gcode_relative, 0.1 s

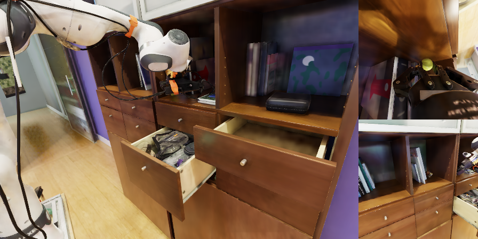R 674 120 373, 33 64 -69, -89 45 0, 36. Camera 175 -597 571, 54 75 -37, 79 -61 -9

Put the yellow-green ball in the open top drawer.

G91 G1 X-6.9 Y-9.1 Z10.2 A-0.1 B0.0 C-0.2 S0.5
